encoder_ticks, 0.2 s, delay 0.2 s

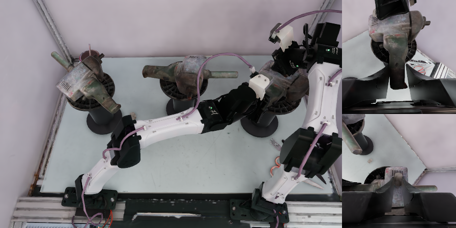R joints -16 98 109 -60 -38 -57, 425 -334 313, 64 48 -60, 72 -63 27, 24. L joints -67 132 124 -11 -15 -13, 301 -281 247, 63 -71 -31, -71 -69 13, 47. Camera -192 -49 967, 52 8 -85, 8 -100 -4
1864,3165,3284,1363,1618,1402,24,1286,3548,3455,1919,1875,1903,47

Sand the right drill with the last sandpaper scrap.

1818,3225,3402,1298,1563,1552,0,1288,3547,3458,1911,1875,1902,1
